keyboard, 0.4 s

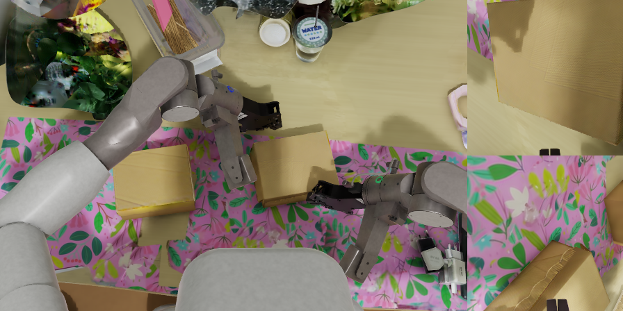R 140 1124 323, -60 78 19, -73 -63 26, 1. L 80 1124 468, 61 79 9, -78 62 -12, 1. Camera 1221, 0 94 34, 100 0 0

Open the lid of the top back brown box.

R> d39 r7 w18 i5 e2 j14 L> a38 r6 s33 i6 q15 l14
